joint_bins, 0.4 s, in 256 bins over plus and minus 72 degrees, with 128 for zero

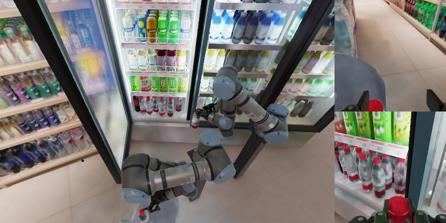R joints 133 -34 140 -255 -124 18, 370 70 202, 90 7 -43, 7 -100 -1, 27. L joints 168 2 137 -291 -92 -2, -35 684 64, 22 86 -45, 97 -22 5, 79. Camera -378 680 1166, 63 -29 -72, -42 -91 0

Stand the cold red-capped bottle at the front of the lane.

128 128 128 128 128 128 30 128 131 124 128 129 129 233
